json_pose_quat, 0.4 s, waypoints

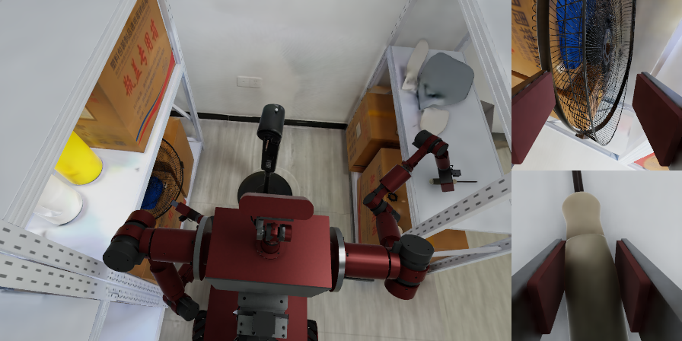R 436 -779 941, -3 -56 -82, -100 6 0, 30. L 297 430 746, 48 82 -33, -2 38 92, 52. Camera -175 37 2082, 46 2 -89, 8 -100 2
{"right": {"position": [0.436, -0.779, 0.941], "rotation": [0.214, 0.655, -0.695, 0.205], "gripper": 0.030}, "left": {"position": [0.297, 0.430, 0.746], "rotation": [0.210, 0.127, 0.805, 0.540], "gripper": 0.052}}

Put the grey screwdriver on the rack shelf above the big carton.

{"right": {"position": [0.436, -0.780, 0.941], "rotation": [0.214, 0.655, -0.696, 0.202], "gripper": 0.000}, "left": {"position": [0.297, 0.432, 0.744], "rotation": [0.210, 0.128, 0.805, 0.540]}}
